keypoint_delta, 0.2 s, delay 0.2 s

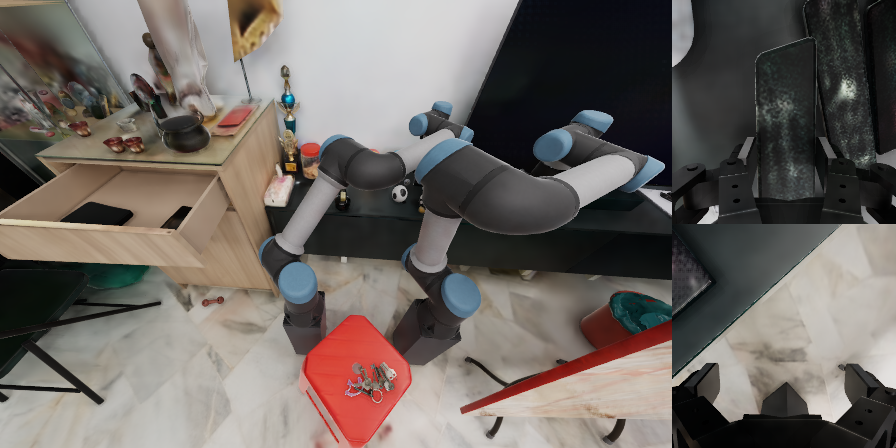R 694 522 609, 1 100 2, 70 1 -72, 85. L 421 607 915, -1 100 -4, 95 0 -30, 39. Camera 1277, 1 73 68, 100 -1 0

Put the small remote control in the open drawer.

R500500500 L500484503463501512538501488
